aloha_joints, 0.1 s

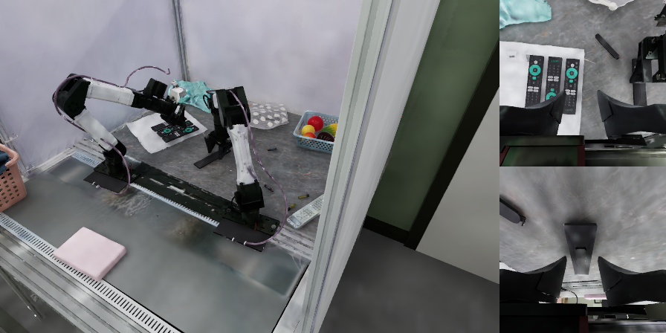R joints 43 126 98 -61 -1 63, 276 -6 20, 0 1 -100, -35 -94 0, 65. L joints -19 68 36 -7 2 2, 310 197 106, 73 -29 -62, -36 -93 0, 70. Camera -712 -644 902, 70 33 -64, 43 -90 0
[-0.335, 1.181, 0.629, -0.121, 0.031, 0.030, 0.79, 0.758, 2.207, 1.702, -1.058, -0.012, 1.102, 0.73]

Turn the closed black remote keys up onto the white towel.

[-0.335, 1.181, 0.629, -0.121, 0.031, 0.030, 0.79, 0.759, 2.222, 1.693, -1.036, -0.014, 1.101, 0.74]
